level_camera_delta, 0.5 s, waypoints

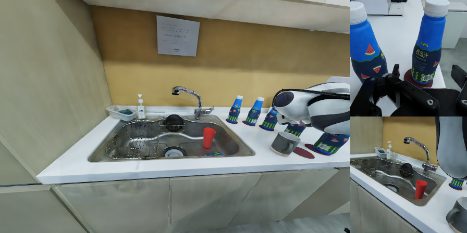R 763 239 428, 90 43 9, 10 -1 -100, 88. Camera 379, 2 43 90, 100 -5 0

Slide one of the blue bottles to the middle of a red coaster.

R504492485500506499501
